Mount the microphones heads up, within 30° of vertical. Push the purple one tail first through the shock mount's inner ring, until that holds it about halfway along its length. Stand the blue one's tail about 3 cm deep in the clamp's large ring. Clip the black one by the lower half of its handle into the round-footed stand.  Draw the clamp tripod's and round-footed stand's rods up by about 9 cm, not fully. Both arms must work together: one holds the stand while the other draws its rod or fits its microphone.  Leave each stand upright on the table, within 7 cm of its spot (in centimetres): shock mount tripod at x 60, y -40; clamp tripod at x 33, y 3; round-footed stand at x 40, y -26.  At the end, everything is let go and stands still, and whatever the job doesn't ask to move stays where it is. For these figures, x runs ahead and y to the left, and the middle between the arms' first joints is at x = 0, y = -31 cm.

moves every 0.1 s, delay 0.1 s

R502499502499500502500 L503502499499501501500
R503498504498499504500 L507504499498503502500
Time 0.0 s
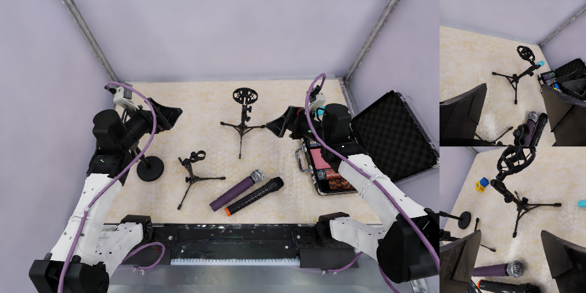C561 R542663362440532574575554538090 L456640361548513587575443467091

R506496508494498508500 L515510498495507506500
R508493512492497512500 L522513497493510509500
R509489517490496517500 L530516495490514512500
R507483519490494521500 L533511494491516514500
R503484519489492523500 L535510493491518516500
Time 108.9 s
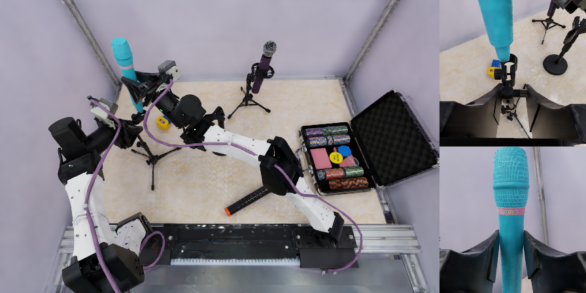C561 R431611370434445551550518585033 L428648354549525583586501449038

R507488496
R507488496 L500502499
R505489497 L500502500
R505487497 L500502500
R505488497 L500502499
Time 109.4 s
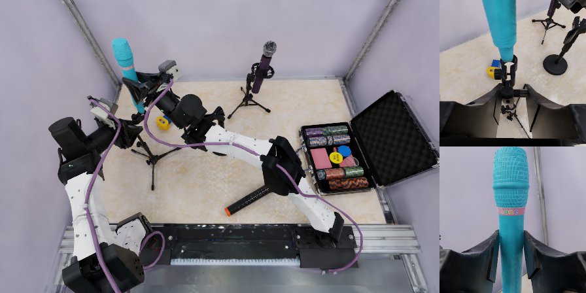C561 R432611370433446551550518585033 L428648354549525583586501449038

R504490498
R502494499
L501502499
L501502499
L501502499
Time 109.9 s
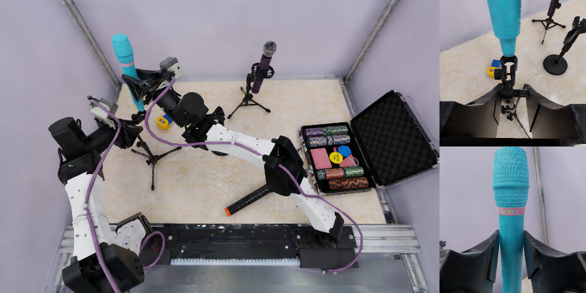C561 R433608369434445551550518585033 L428648354549525583586501449038

R499497500 L500502500
R499493500 L500502500
R499483500 L500502499
R500474500
R499475500
R497487500 L500502500
R494507502499500497490 L500502500
R492519502499500496490 L500502499
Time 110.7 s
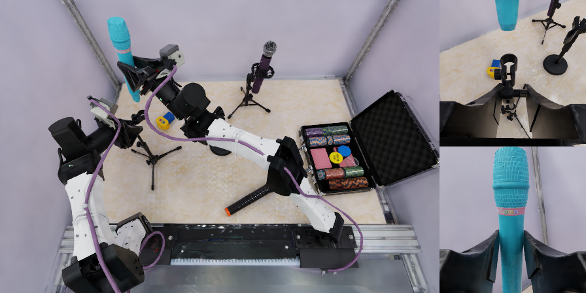C561 R435597368436441550550518585033 L428648354549525583586501449038

R492522502499500496490
R492523502499500496490
R494520500 L500502499
R496516499 L500502500
R497514499 L500502499
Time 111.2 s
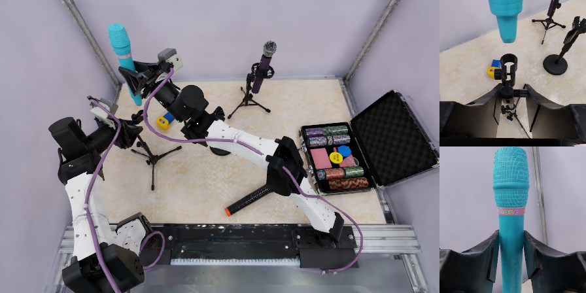C561 R433603369434445551551517585033 L428648354549525583586501449038

R499507498 L501502499
R500502498
R500500498 L501502499
R500500498 L500502500
L500502500
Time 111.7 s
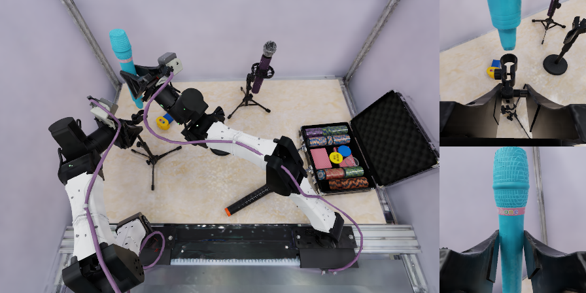C561 R433605369434445551551517585033 L428648354549525583586501449038

R499501498 L500502499
R499501499
R499501499
R498502499
R498502499 L500502500
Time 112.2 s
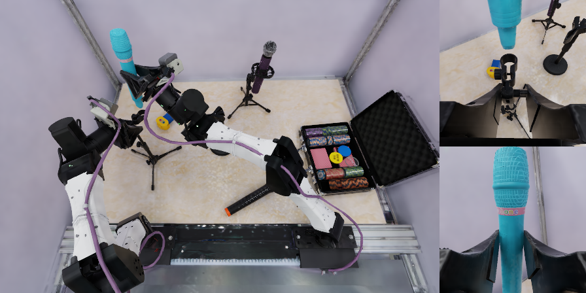C561 R434605369434444550550517585033 L428648354549525583586501449038

R498502500 L500502500
R498502500 L500502499
R498502500
R498502500
R498502500 L500502499
R499502500 L501502499
R499502500 L501502499
R499502500
R499502500 L500502500
R499502500 L500502500
R499502500 L500502500
R499502500
R498502500
R499502500
R499502500
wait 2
R499503500
R499504500
R498507500
R498509500
R498512500
R499514500
R500512500
R501509500
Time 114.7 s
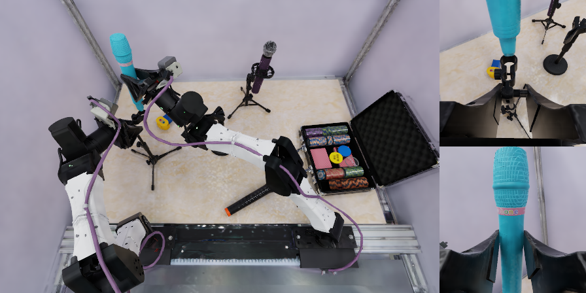C561 R433608369433446551550517585033 L428648354549525583586501449038

R502505499
R502504499502500503490
R502505499
R502505500
R501507500
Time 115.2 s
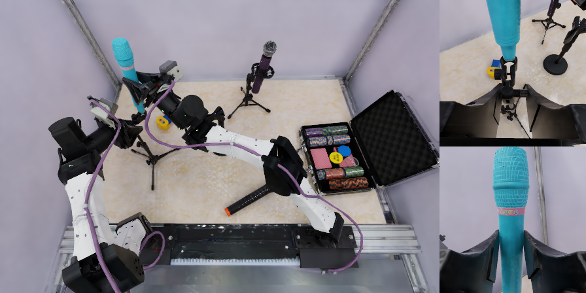C561 R433611369433445550550517585033 L428648354549525583586501449038

R501509500
R500512500
R500514500
R499515499
R499515498
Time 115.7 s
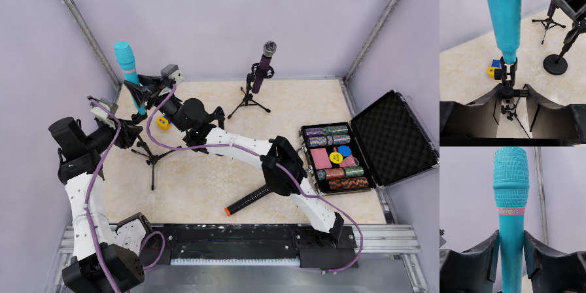C561 R433613368434444550550517585033 L428648354549525583586501449038

R498515498
R498516500
R497519500
R496521500
R495523501
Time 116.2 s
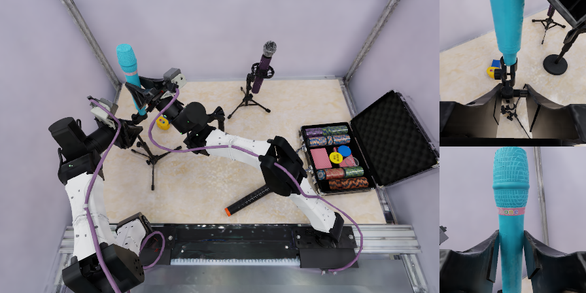C561 R434614367435441549550516585033 L428648354549525583586501449038

R494524501498500497490
R493524502497500497490
R493524502497500497490
R492524503497500496490
R492524503497500496490
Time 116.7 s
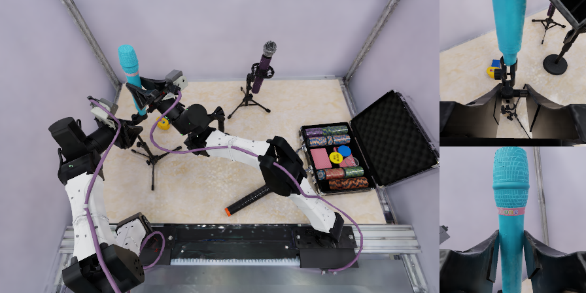C561 R434614367436440548549516585033 L428648354549525583586501449038

R492524503497500496490
R492524503497500496490
R492522503497500496490
R497509503
R501499502
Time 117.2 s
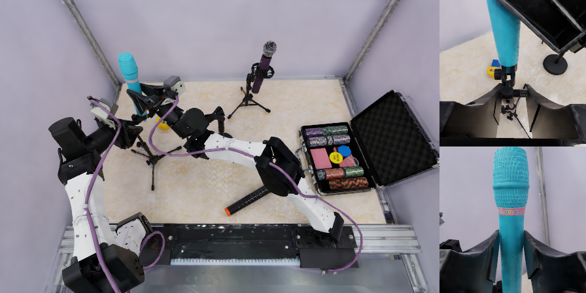C561 R432620367434443549549516585033 L428648354549525583586501449038

R500499502
R500499502
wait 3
R500499501499500499538
R500499501499500499538
R500499501500500500535
R503492499501501503500
R506488497503501504500 L500490501504501502490
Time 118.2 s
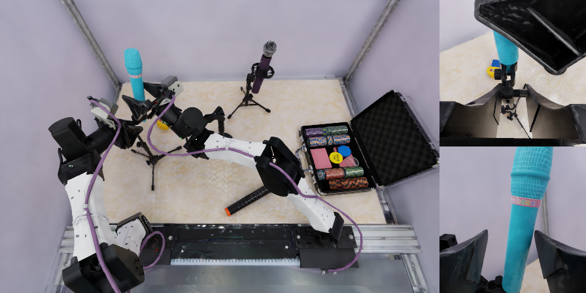C561 R431623368432447550550516585070 L428648354549525583586501449038

R507488496503500505500 L500479503508502503490
R511490493503500505500 L500479503508502503490
R514493490503500505500 L500479503508502503490
R519497486503500504500 L500488502504501502528
R525489483503500505500 L500496501501501500528
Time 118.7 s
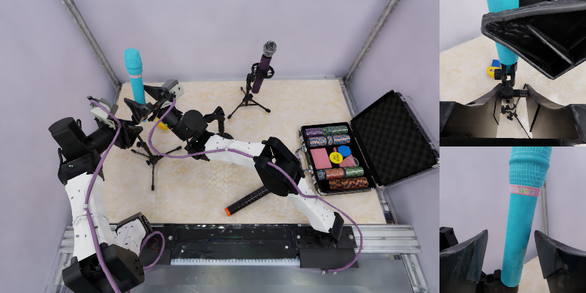C561 R431628367431449551550516585070 L428649354549525583586501449040

R531475479505500508500 L500495501501501501523
R534461478507500511500 L500488503506501503500
R536455479507499510500 L499481504509501505500
R536459481506498507500 L498475504512502506500
R538464485505495502500 L496471501513502506500
